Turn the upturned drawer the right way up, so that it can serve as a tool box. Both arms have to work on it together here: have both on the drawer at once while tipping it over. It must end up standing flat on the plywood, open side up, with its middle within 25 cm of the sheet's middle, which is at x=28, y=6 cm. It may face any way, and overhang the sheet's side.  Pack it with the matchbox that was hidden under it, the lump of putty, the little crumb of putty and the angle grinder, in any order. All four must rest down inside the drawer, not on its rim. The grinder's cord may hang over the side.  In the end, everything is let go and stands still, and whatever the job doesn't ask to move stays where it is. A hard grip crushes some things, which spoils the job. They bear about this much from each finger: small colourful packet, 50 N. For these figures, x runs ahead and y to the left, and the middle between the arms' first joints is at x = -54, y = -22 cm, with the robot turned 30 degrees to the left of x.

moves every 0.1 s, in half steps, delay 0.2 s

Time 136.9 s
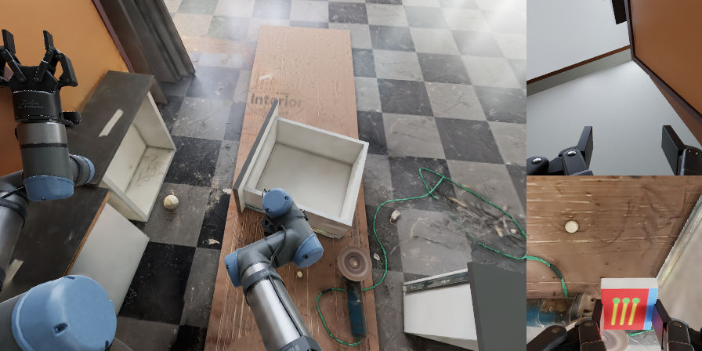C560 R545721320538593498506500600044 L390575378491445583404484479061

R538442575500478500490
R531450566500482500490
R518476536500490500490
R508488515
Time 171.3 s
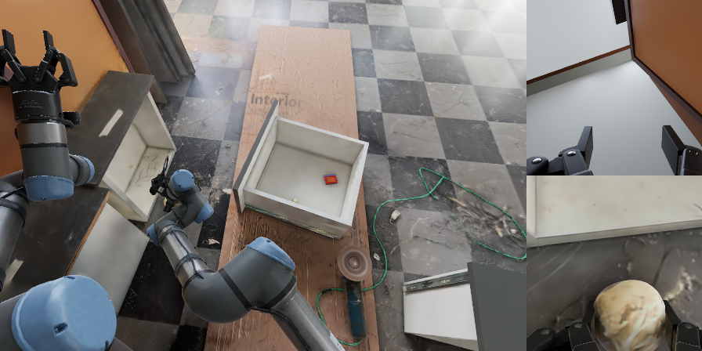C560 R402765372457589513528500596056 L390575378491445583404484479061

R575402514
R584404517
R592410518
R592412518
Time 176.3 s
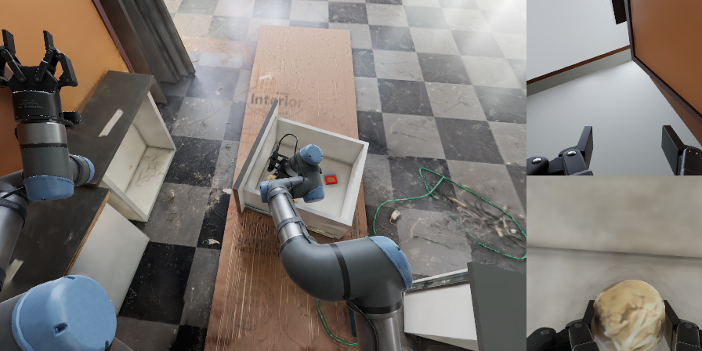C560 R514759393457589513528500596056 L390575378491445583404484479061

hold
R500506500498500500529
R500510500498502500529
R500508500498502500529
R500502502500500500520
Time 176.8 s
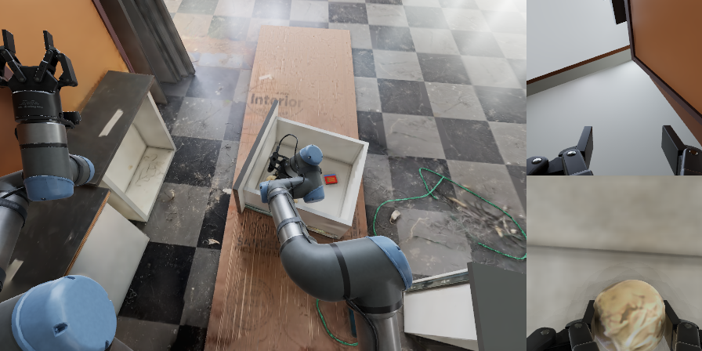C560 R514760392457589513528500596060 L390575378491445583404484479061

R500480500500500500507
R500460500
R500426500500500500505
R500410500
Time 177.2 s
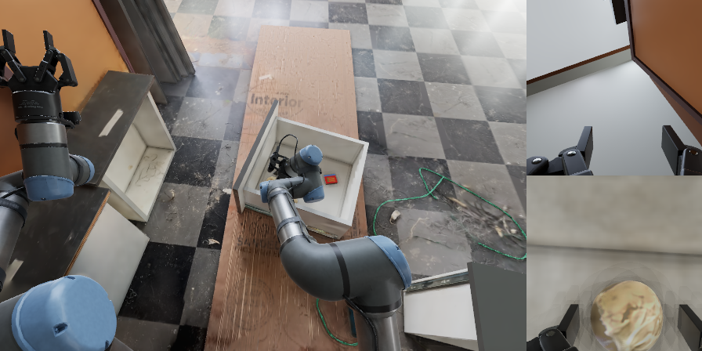C560 R514760392457589512529501596084 L390575378491445583404484479061

R500408502
R501416504
R500448502
R500472502
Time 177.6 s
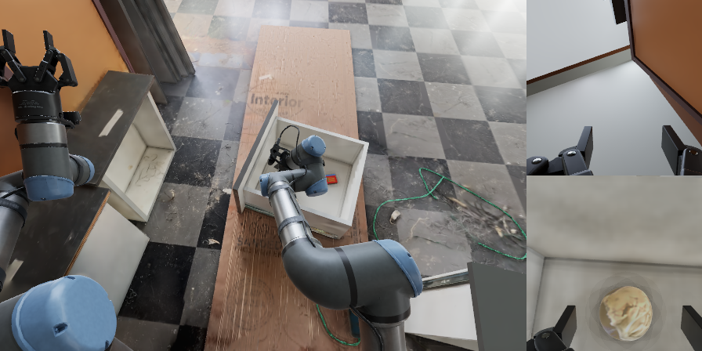C560 R514744392457589512528501596088 L390575378491445583404484479061

R498492502
R498494502
R498494500
R500494500
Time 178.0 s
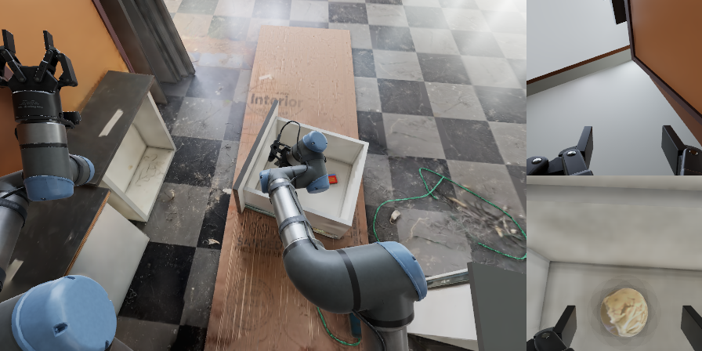C560 R514742392457589512528501596088 L390575378491445583404484479061

R500494500
hold
hold
R507494495500504500500
R527478481498510498500
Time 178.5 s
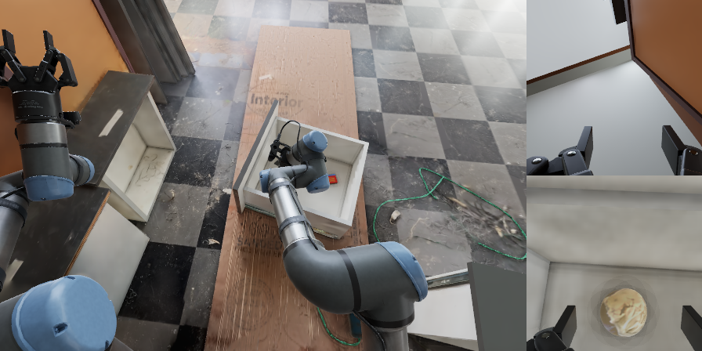C560 R514741393457589512528501596088 L390575378491445583404484479061

R561452462495522495500
R593428436491534493500
R617414408489544492500
R633408379487552492500
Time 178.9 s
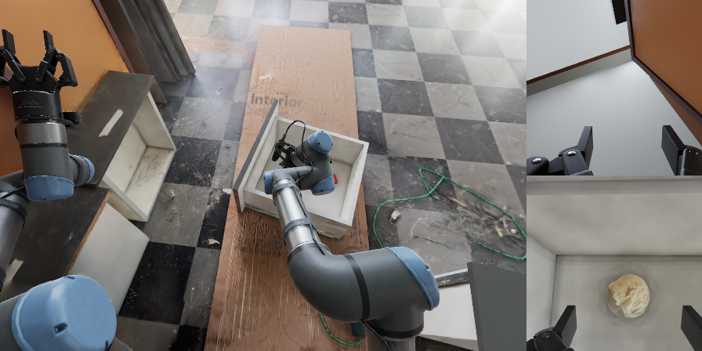C560 R521736388459590514537502593088 L390575378491445583404484479061

R643406353488558490500
R647412330488562490500
R642424311488564490500
R634440298488564490500
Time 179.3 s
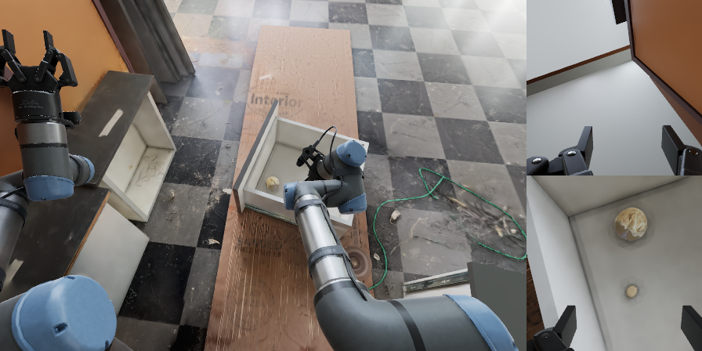C560 R548717361472594519569506572088 L390575378491445583404484479061

R619454296491562491500
R604472303492558491500
R586486320495552493500
R567498347495542493500
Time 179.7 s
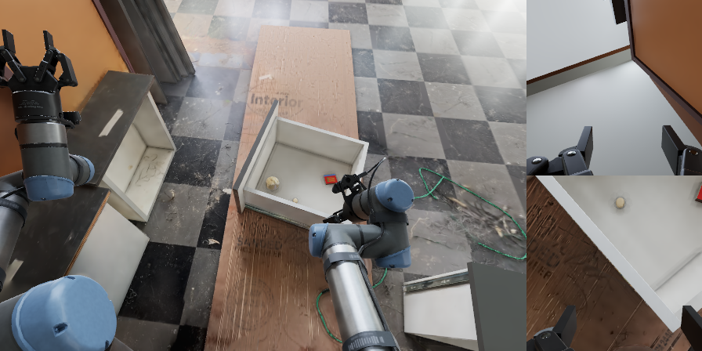C560 R571708324485597521592505539088 L390575378491445583404484479061

R548502383497532496500
R529504427498520498500
R513502468500510498500
R505502493
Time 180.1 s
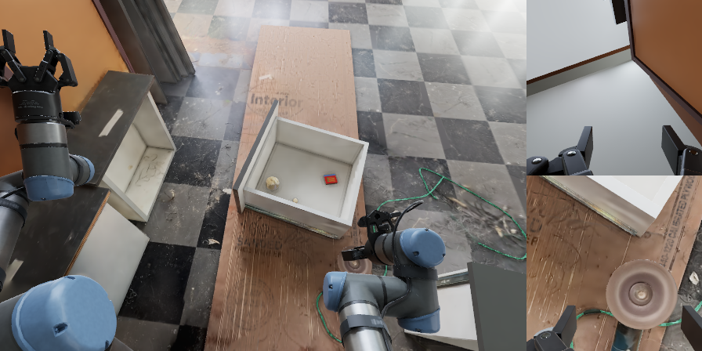C560 R580707302493597521598503520088 L390575378491445583404484479061

hold
hold
hold
R503514495
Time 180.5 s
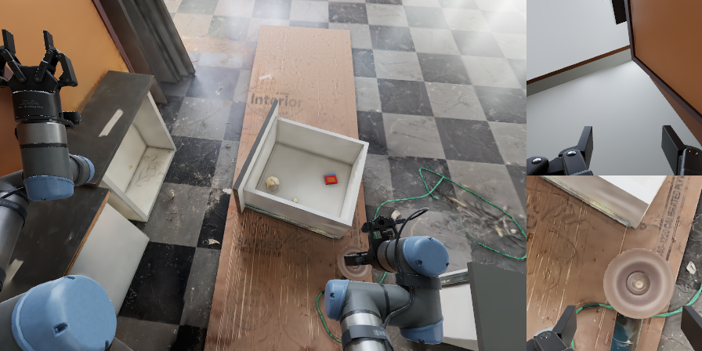C560 R581707300494598521599502517088 L390575378491445583404484479061

R508544485500506500500
R515584467500512500500
R522614448498518498500
R525626431497520496500
R523622419497520496500
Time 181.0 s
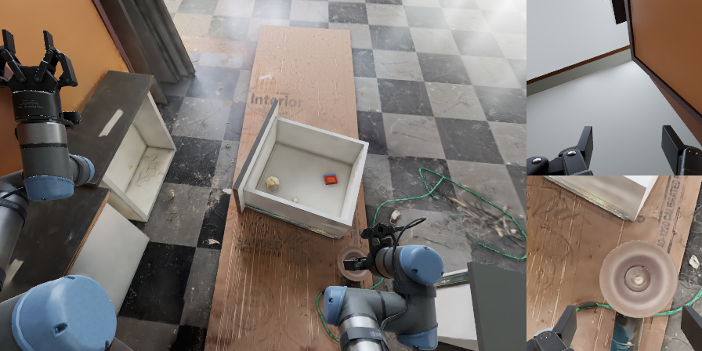C560 R583717296495597522599502512088 L390575378491445583404484479061

R519606416500518498500
R514582425498514498500
R508552448498510498500
R504522477
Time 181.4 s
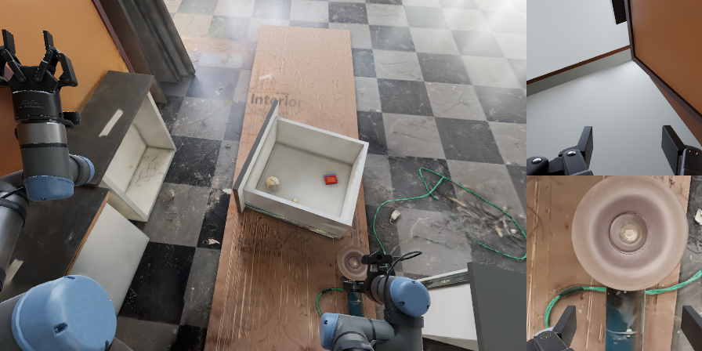C560 R587738282499598521600500501088 L390575378491445583404484479061

R501506494
hold
hold
hold
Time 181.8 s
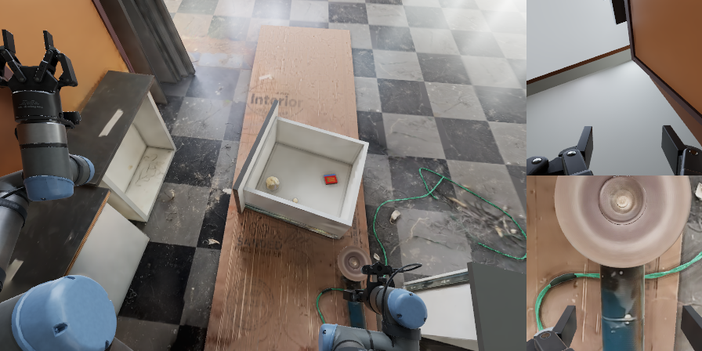C560 R588742277501598521600500497088 L390575378491445583404484479061

R500512502500500500494
R499524504500500500494
R499534506500500500495
R499534506
R499534506
R499532506
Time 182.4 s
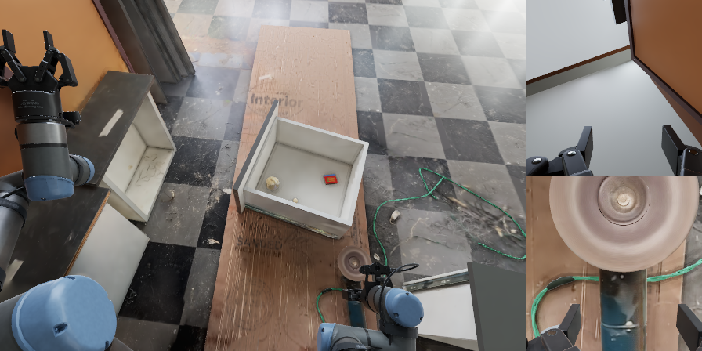C560 R587746278501598521600500497083 L390575378491445583404484479061

R499524504
R501524506
R499526508
R499532508
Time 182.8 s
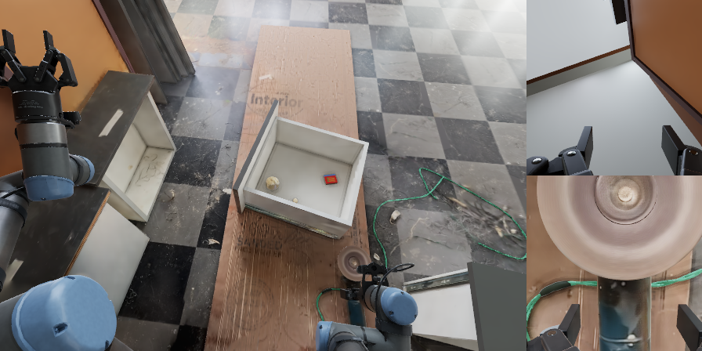C560 R587751279501598521600500497083 L390575378491445583404484479061

R499532508
R499532508
R499532508
R499522506
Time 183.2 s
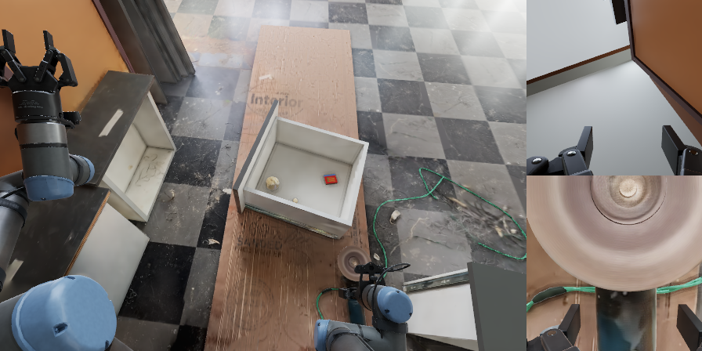C560 R587757280501598521600500497083 L390575378491445583404484479061

R501518506
R501514506
R501510504500500502460
R500502502502500502460
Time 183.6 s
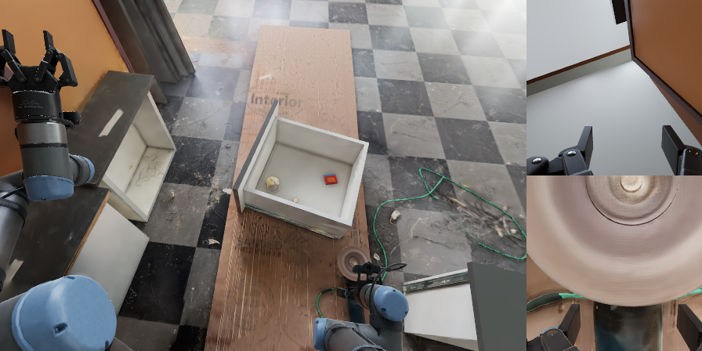C560 R587761281501598521600500497083 L390575378491445583404484479061

R500496502502500500460
R500496502500500500460
R500494500500500500460
R500492502500500500460
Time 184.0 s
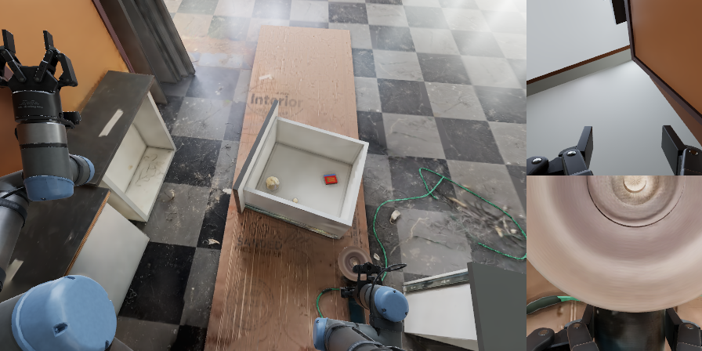C560 R587762281501598521600500497057 L390575378491445583404484479061

R498490502502500500460
R501490506
R501476506
R501464504
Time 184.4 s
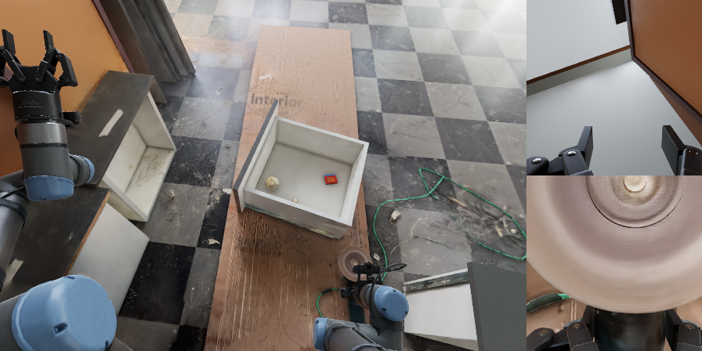C560 R587761281500598520600500497057 L390575378491445583404484479061

R499428508502496500490
R498406512502490500490
R494384525502486500490
R493382530502484500490
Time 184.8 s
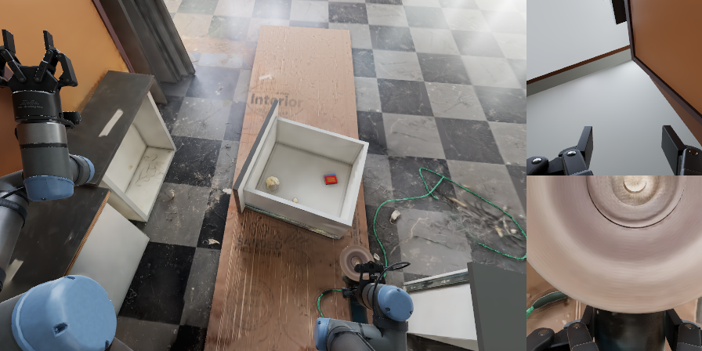C560 R587751281500598520600500500057 L390575378491445583404484479061

R488382540502482500490
R487386547502478500490
R483390559502478500490
R482392564502476500490
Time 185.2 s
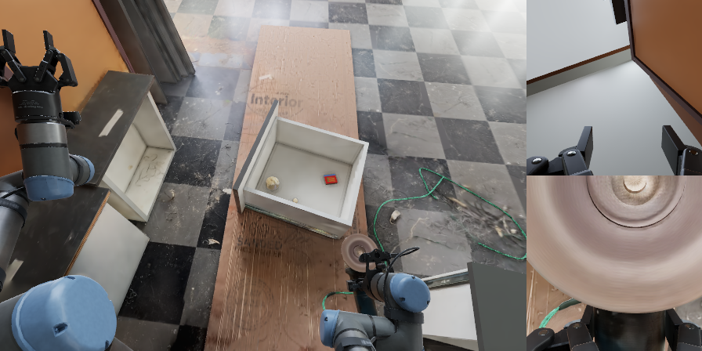C560 R586733286498598520600500509057 L390575378491445583404484479061

R479398572502476500490
R478404575502476500490
R475408583502476500490
R473414583502476502490
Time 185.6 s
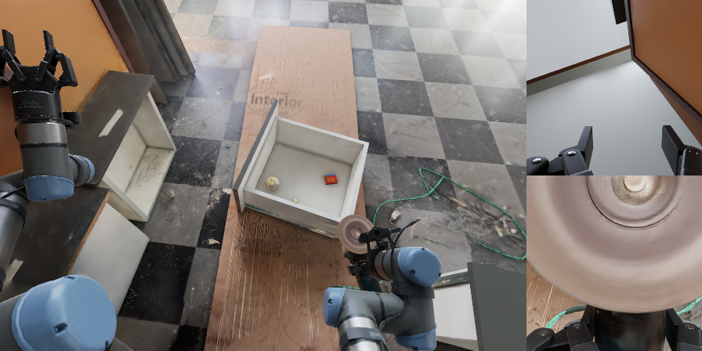C560 R582713299495598519597500526057 L390575378491445583404484479061

R472420588502476502490
R474426587502476500490
R476438579500480500490
R479448568500484500490
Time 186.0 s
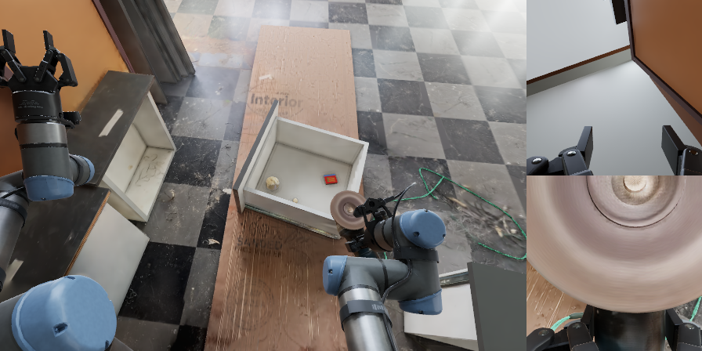C560 R578700312492598519592500538057 L390575378491445583404484479061

R488472538500492500490
R493486519
hold
hold
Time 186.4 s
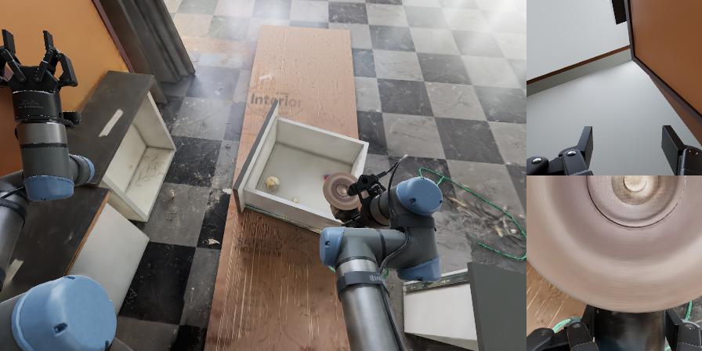C560 R574692322490598518589500546057 L390575378491445583404484479061

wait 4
R498498512
R495504543
R488516587
R481534631
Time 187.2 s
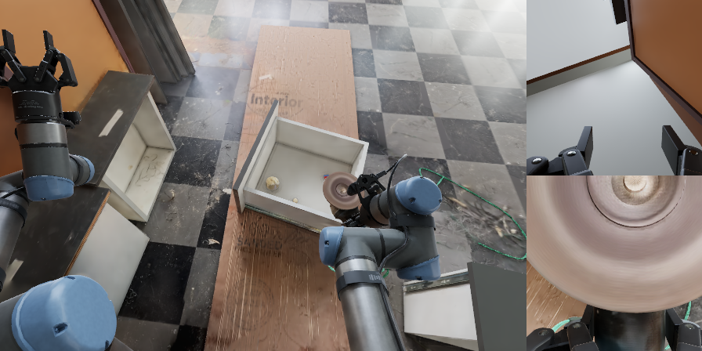C560 R574692324490598518589500546057 L390575378491445583404484479061

R471554663
R463576684
R455600698
R447624697
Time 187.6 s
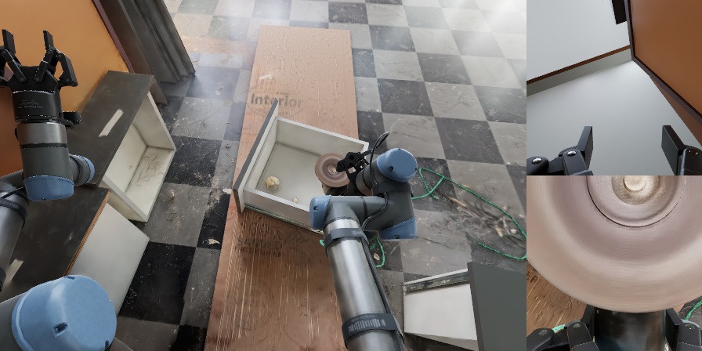C560 R569701352490598518589500546057 L390575378491445583404484479061

R441646688
R438658666
R440662643
R442658617
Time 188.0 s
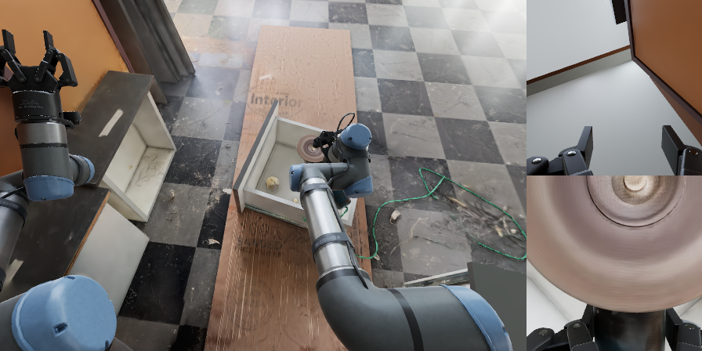C560 R559726386490598518589500546057 L390575378491445583404484479061

R450638591
R462610563
R477568536
R490530514
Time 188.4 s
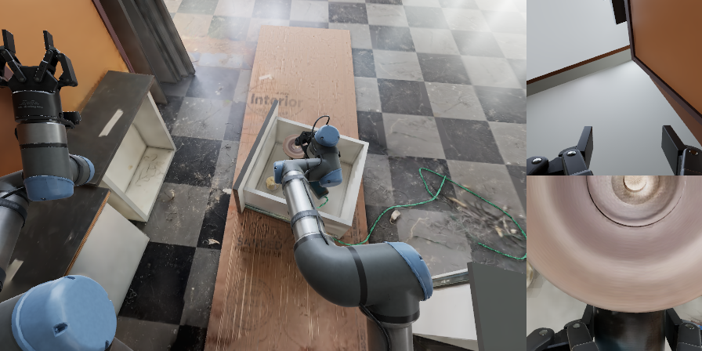C560 R549752405490598518589500546057 L390575378491445583404484479061

R497506505
hold
hold
hold
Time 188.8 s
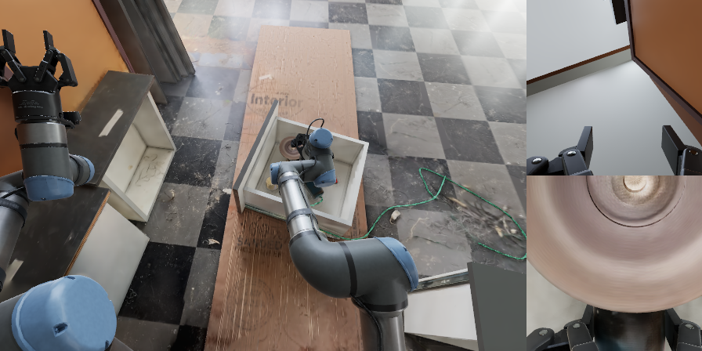C560 R548756406490598518589500546057 L390575378491445583404484479061

hold
R502504500
R502510500
R502510500500500500525
R502508500500500500525
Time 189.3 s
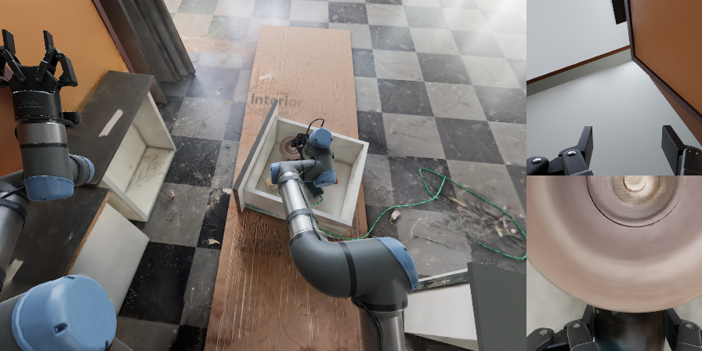C560 R548756406490598518589500546057 L390575378491445583404484479061

R502504500500500500525
R502506498500500500517
R501482496
R501460496
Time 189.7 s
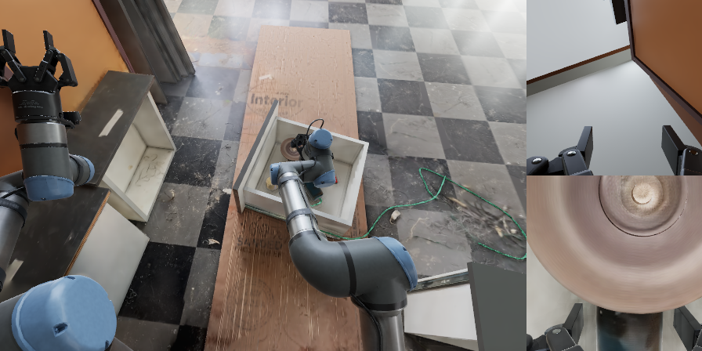C560 R548757407490598519589500546080 L390575378491445583404484479061

R503424491
R505408491
R511392478
R517394465
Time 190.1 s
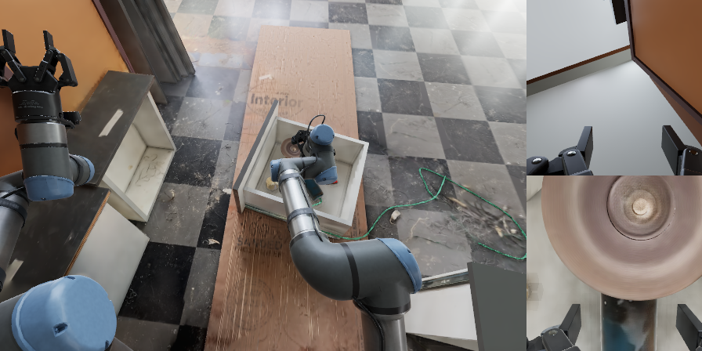C560 R548748406490598519589500546082 L390575378491445583404484479061

R519392454
R519394454
R521394454
R521396454
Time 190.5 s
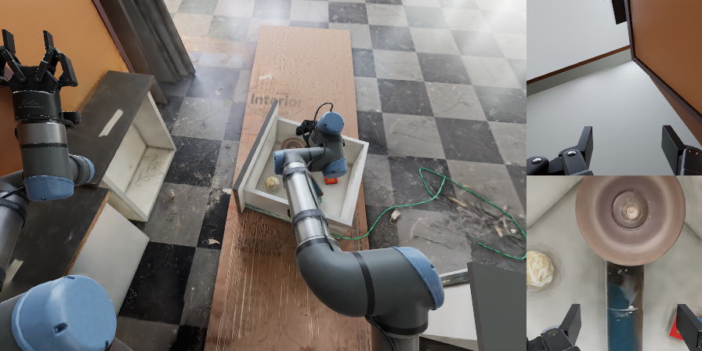C560 R551728401490598519589500546082 L390575378491445583404484479061

R521398454
R519400454
R516414461
R515428465
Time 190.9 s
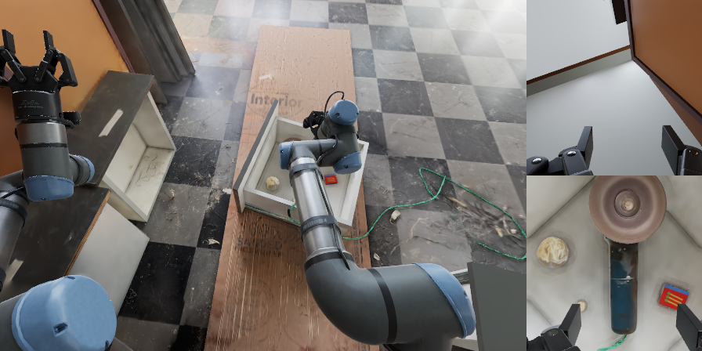C560 R554709393490598519589500546082 L390575378491445583404484479061

R509462478
R504486487
R501504496
R501504496
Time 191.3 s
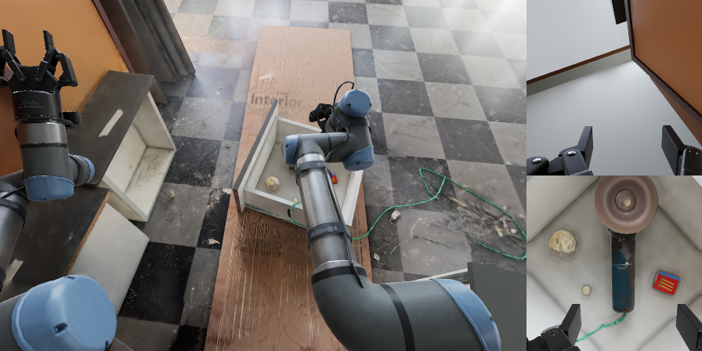C560 R556697389490598519589500546082 L390575378491445583404484479061

R502504498
R499504496
R500502498
R502502498
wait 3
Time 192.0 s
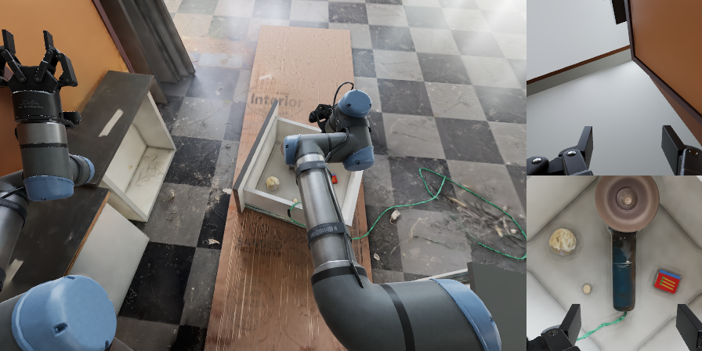C560 R556697388490598518589500546082 L390575378491445583404484479061

hold
hold
hold
hold
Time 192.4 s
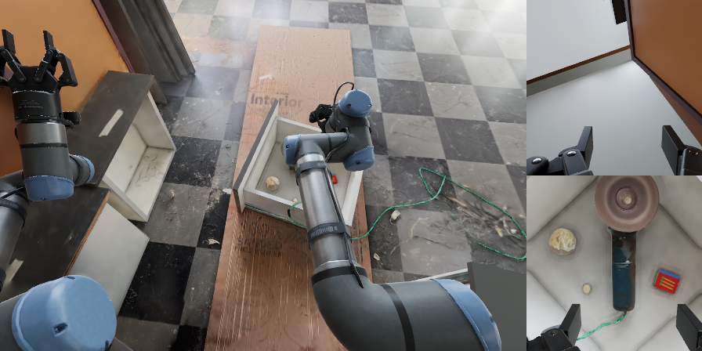C560 R556697388490598518589500546082 L390575378491445583404484479061

hold
hold
hold
hold
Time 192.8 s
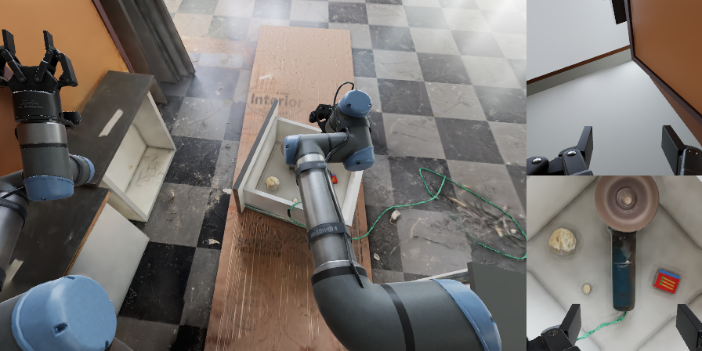C560 R556697388490598518589500546082 L390575378491445583404484479061

hold
hold
hold
hold
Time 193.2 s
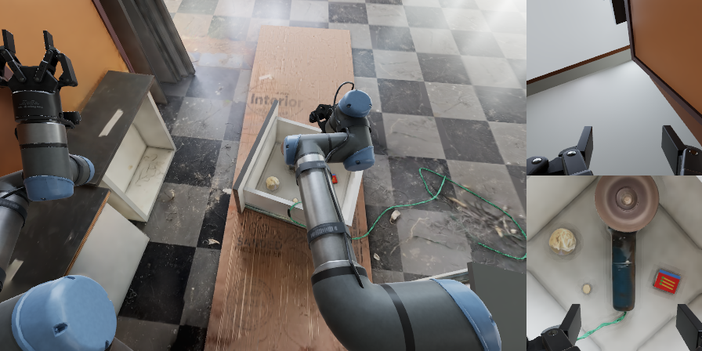C560 R556697388490598518589500546082 L390575378491445583404484479061

done
